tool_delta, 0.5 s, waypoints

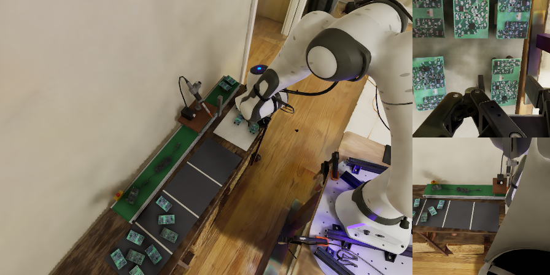R 232 963 634, 12 99 -8, 82 -14 -55, 53. Camera 993, 0 86 51, 100 0 0

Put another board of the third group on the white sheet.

R500503500500500500501
